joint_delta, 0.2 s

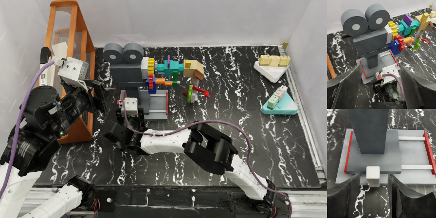R joints 71 133 96 -4 67 38, 318 149 83, 97 -3 -25, -3 -100 1, 43. L joints -26 42 68 -34 -3 -3, 232 192 381, 91 -40 -14, -40 -92 5, 59. Camera -172 -4 921, 52 4 -85, 2 -100 -4

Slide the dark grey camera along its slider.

R490504498533476474501 L500500500500500500499
